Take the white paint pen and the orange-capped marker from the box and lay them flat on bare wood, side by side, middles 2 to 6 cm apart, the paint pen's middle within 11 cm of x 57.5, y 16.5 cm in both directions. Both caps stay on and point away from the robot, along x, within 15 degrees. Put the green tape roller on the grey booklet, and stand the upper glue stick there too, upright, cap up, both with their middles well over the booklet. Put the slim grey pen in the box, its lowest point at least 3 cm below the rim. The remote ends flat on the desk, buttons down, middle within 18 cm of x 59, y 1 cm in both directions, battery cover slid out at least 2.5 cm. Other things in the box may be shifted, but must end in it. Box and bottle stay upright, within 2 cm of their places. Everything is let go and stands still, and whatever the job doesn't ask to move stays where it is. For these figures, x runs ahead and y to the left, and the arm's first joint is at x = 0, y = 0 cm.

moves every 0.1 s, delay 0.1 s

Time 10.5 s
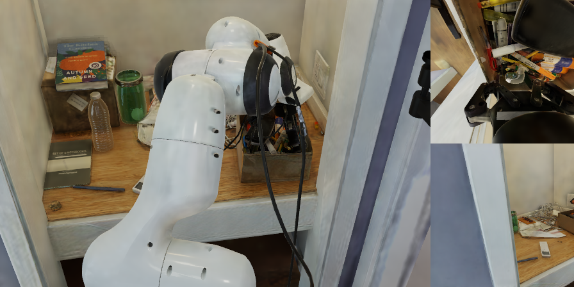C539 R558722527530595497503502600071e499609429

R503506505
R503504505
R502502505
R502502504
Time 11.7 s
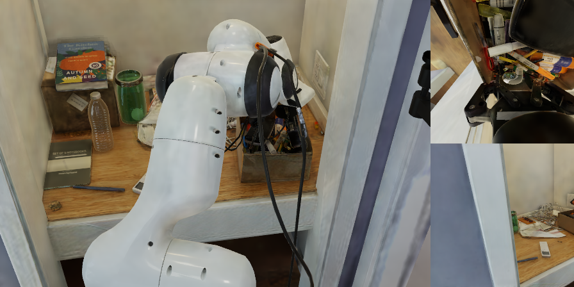C539 R559723529530595499502500600071e500610429

R499502498
R499502498
R499502498
R499502498
R499502498
R500502498
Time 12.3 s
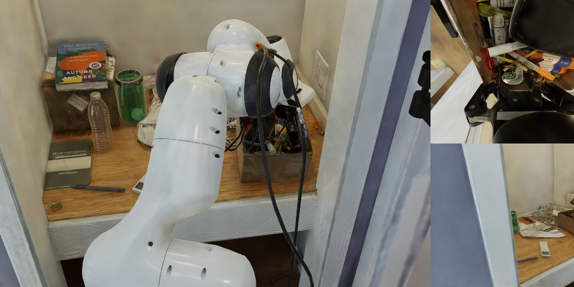C539 R559723529530595500502500600071e500610429

R500501498
R501500498
R500498500
R498498501
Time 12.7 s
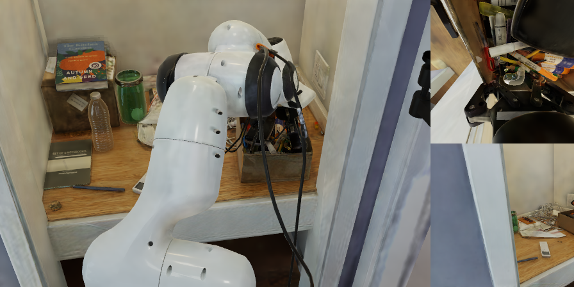C539 R559724528530595499502500600071e500610429

R498498501
R498498501
R498498501500500500460
R498498501500500500460
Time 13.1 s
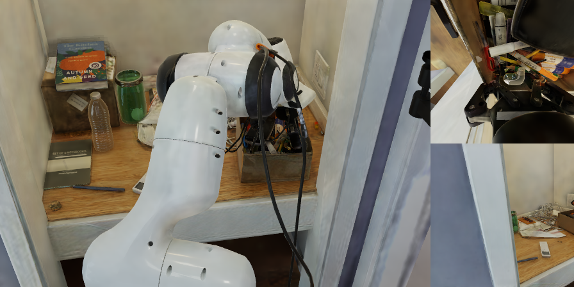C539 R559723529530595500502500600063e500610429

R498498499499501500460
R499500497499501500460
R499501496498501500460
R499501496498501500460
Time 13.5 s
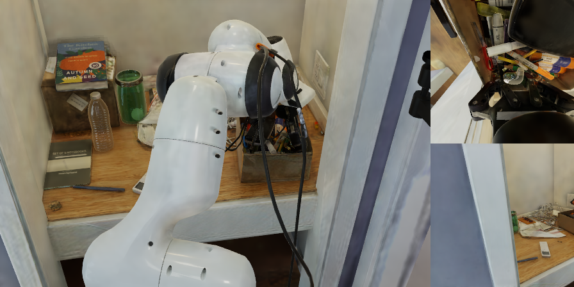C539 R559723530530595501502499600051e500610429

R499501496498501500460
R499501496
R499501496
R499501496
R499501496
R496493496
R493484497
R488472497
R484460498
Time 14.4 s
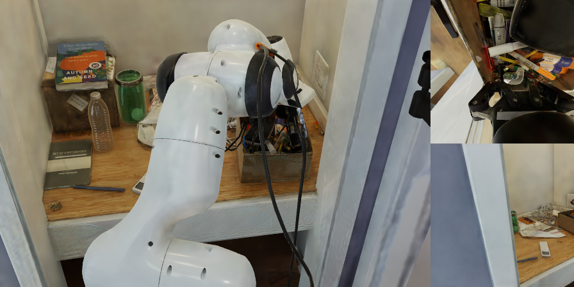C539 R559722528530595499502501600051e499608428

R476446499
R471438497
R472441494
R476447492
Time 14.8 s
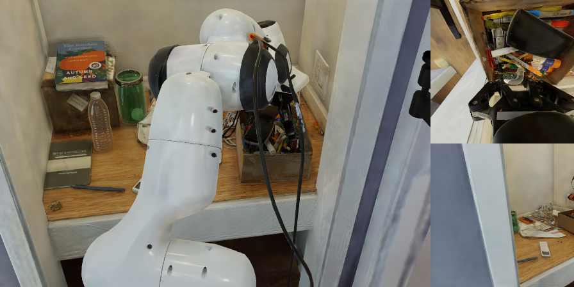C539 R550708530530596498500502600051e496603425

R485464491
R493478492501503499490
R499488493501503499490
R501491495501503499490
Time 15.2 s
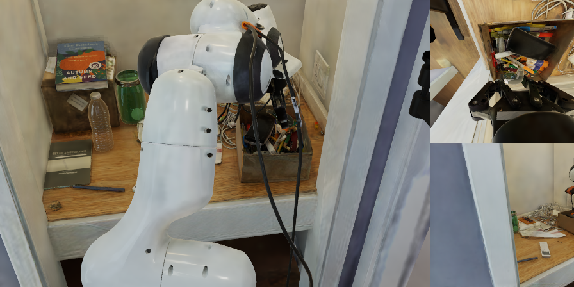C539 R547703528529596498500502600051e494598422

R502491497502503499490
R502489498502503498490
R501490499502502499490
R500492499
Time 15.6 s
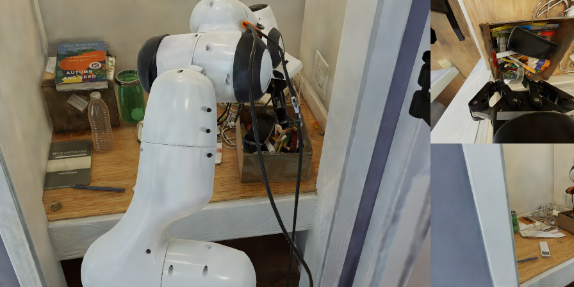C539 R548701528529596498502501600051e494598422

R499495500
hold
hold
R501502501
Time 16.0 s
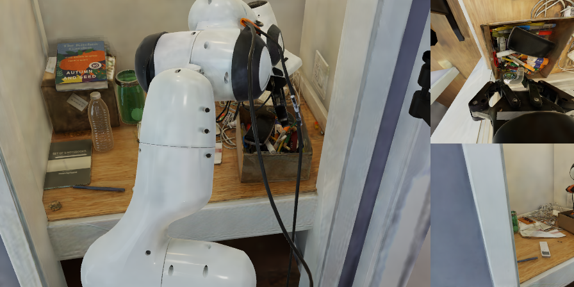C539 R547700527530596499503501600051e494596421

R501502502
R502501502
R501501502
R501501502
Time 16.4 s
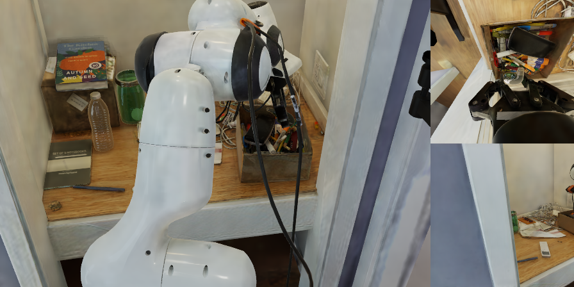C539 R547700527530596499503500600051e494596421

R501501502
R501501501
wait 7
R486499500500494498490
R471498499501489497490
R470497497500489497490
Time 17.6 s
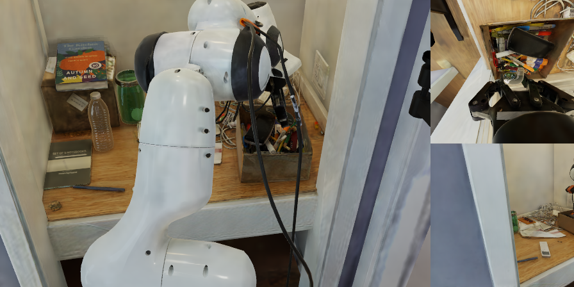C539 R544701529531595501498499600051e492596420

R462493492500486498490
R459489489500484498490
R456487487500482497490
R452486485500481497490
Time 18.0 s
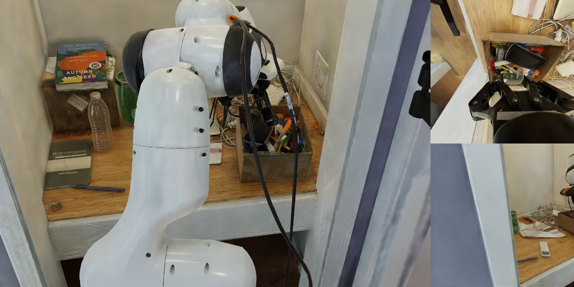C539 R534701530533594506486499599051e488593418

R450486485500480497490
R450487485500480498490
R451488485500480498490
R452489485500480497490
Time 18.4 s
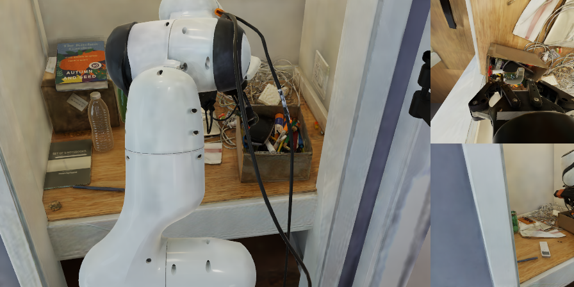C539 R519699529534593513468498595051e484588413

R454489486500480497490
R454490487500480497490
R453491488500479498490
R456492489500480498490
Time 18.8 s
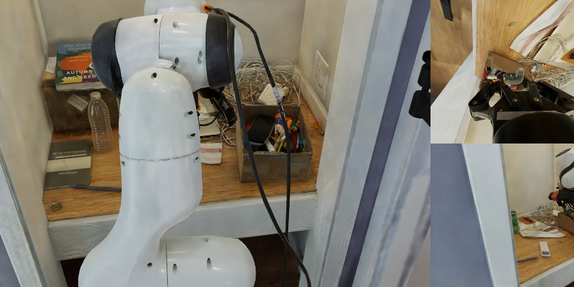C539 R502698527533592522449498586051e480584409

R456494490500479498490
R456495491500479498490
R458495492500480498490
R458496493500480498490
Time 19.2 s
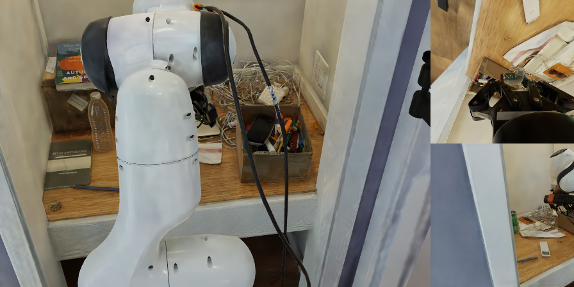C539 R488699526529591528433498574051e478583407

R457497494501479498490
R460498494501480498490
R459499494501480498490
R458499495500480498490
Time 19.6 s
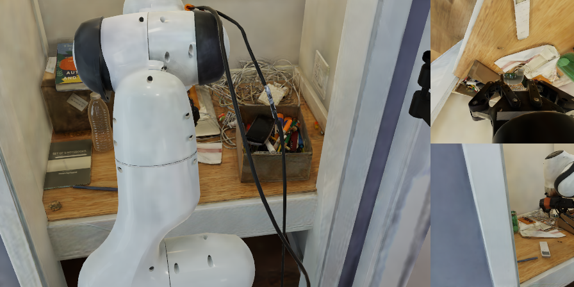C539 R476701526525591534422498562051e476582406

R461499496500481498490
R460500497500480498490
R458501498501479498490
R461502499501480499490
